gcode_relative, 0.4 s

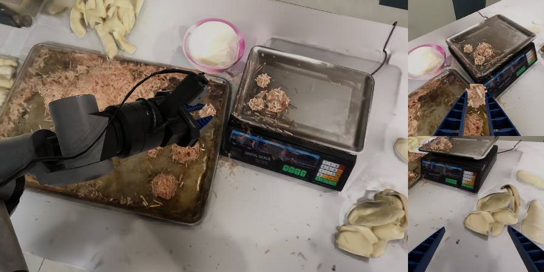R 239 -408 142, 74 33 -58, 37 -93 -5, 101. L 460 54 224, 61 -52 -60, -65 -76 1, 26. Camera 204 -11 820, 32 8 -94, 25 -97 0

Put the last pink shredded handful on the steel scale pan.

T2 G91 G1 X58.8 Y-82.1 Z-15.0 A-4.7 B1.5 C-0.5 S23.9
